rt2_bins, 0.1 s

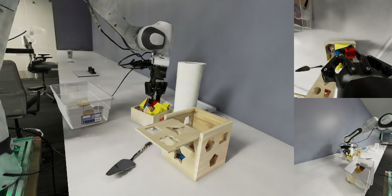R 600 83 76, -12 -4 -99, 92 36 -12, 46. Camera 209 -628 359, 42 85 -31, 90 -43 5

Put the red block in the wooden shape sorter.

0 128 128 128 128 128 128 119
